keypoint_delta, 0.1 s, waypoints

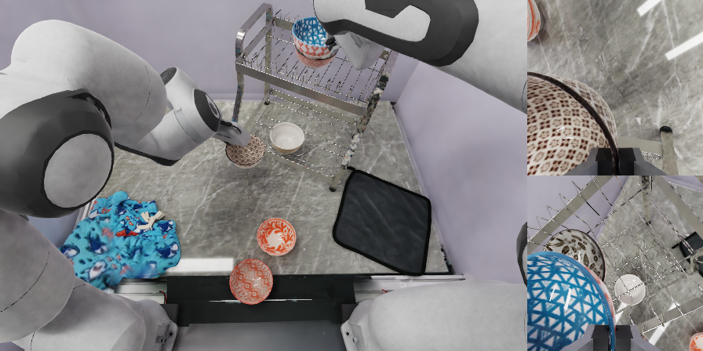R 160 389 576, -15 95 27, 48 31 -82, 4. L -90 680 526, 43 90 9, -79 33 51, 4. Camera 856, 2 86 51, 100 -2 0

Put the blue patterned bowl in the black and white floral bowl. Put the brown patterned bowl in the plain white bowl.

R505495533493502491491499500 L525491504500498509495501518
